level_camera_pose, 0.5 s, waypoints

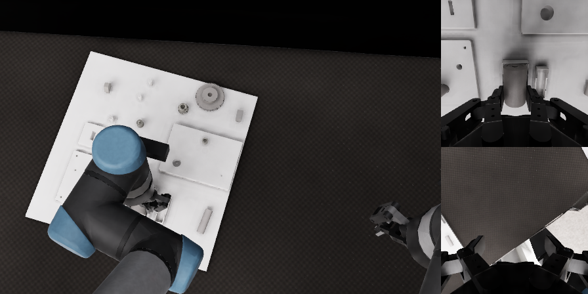R 270 801 80, 1 100 -1, 75 -1 -66, 85. L -159 1065 198, -3 99 -10, 96 0 -28, 31. Camera 1111, 0 96 28, 100 0 0
R568700270501600499575499434085 L460766300497599490596500472031

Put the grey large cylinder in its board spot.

L460765300497599490596500472043
